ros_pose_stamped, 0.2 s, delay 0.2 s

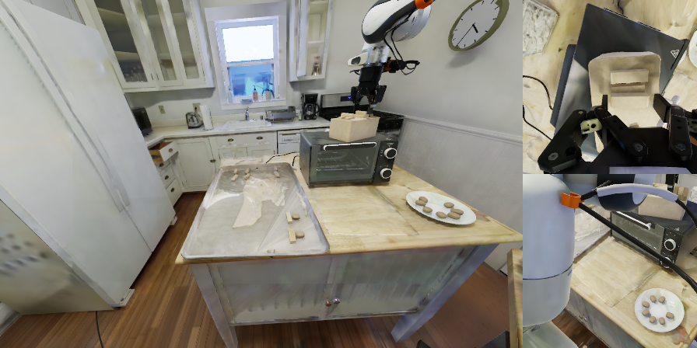R 605 -316 312, 0 0 -100, -94 34 0, 65. Camera 298 483 428, 71 -53 -47, -63 -78 -7
pose: {position: {x: 0.6051, y: -0.3163, z: 0.3123}, orientation: {x: -0.576, y: 0.817, z: 0.001, w: 0.003}}
gripper: {position: 0.0655}

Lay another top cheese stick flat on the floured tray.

gripper: {position: 0.0225}
